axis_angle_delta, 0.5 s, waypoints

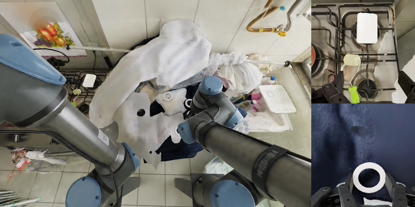R 376 -193 188, 4 -1 -100, -76 64 -4, 56. L 564 544 210, 37 0 -93, -1 -100 0, 88. Camera 68 -1 901, 47 2 -88, 2 -100 -1

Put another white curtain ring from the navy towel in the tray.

right position: 0.0 -0.2 2.2; gripper: 4.6
left position: 0.0 0.0 0.0; rotation: -0.17 0.25 0.95 0.1
